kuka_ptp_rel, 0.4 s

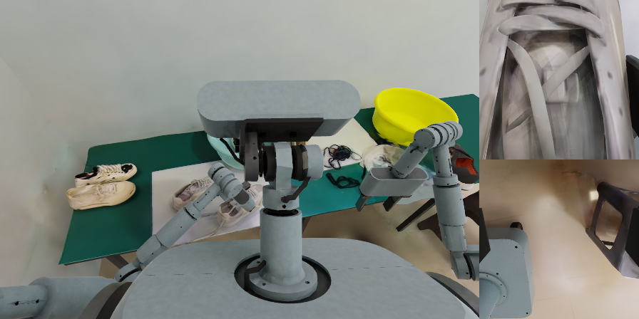R joints -25 59 93 -119 42 136 20, 387 -424 189, -3 0 -100, -2 -100 1, 88. L joints -150 -105 141 -94 -1 92 -3, 483 2 85, 24 -28 -93, -77 -64 0, 77. Camera 6 47 885, 65 -3 -76, -4 -100 1

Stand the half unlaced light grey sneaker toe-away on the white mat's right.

L: PTP_REL {A1 -0.93, A2 -4.37, A3 2.19, A4 6.62, A5 9.59, A6 -0.22, A7 -22.87}
L: GRIP(39.8)
